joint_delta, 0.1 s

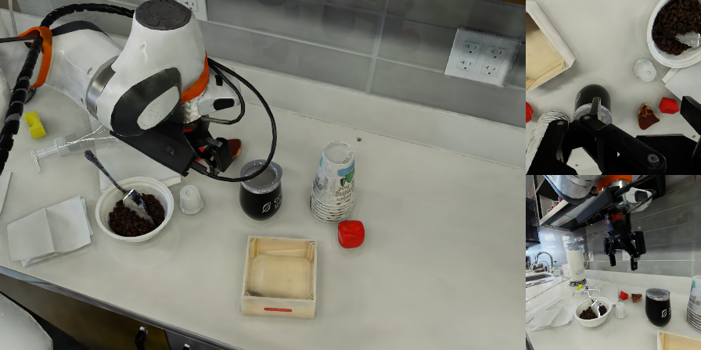R joints -3 -26 -7 -147 1 128 -8, 422 -65 225, 13 5 -99, 5 100 6, 89. Camera -89 -502 999, 54 32 -78, 50 -86 0

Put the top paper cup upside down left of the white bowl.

R495555464533500570444500
